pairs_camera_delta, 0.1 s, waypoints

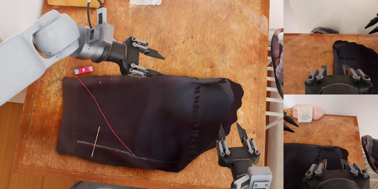R 214 79 1025, -4 -63 77, 100 -6 1, 39. L 48 -72 1062, 78 19 59, -7 97 -23, 41. Camera 1118, 0 -23 -97

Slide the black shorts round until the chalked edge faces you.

R: position x=+1 y=+0 z=+0 rotation rx=-0.5 ry=-0.1 rz=+0.2 grip=+2 | L: position x=+1 y=-1 z=-4 rotation rx=+0.1 ry=+0.2 rz=-0.1
